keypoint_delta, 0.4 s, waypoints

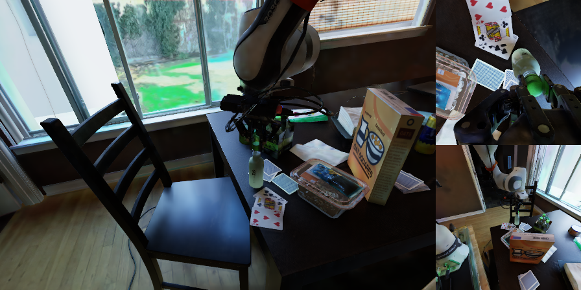R 87 350 532, 1 100 0, -88 1 47, 26. Camera 514, -4 53 84, 100 8 0

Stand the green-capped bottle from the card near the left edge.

R494510508477500512522499488
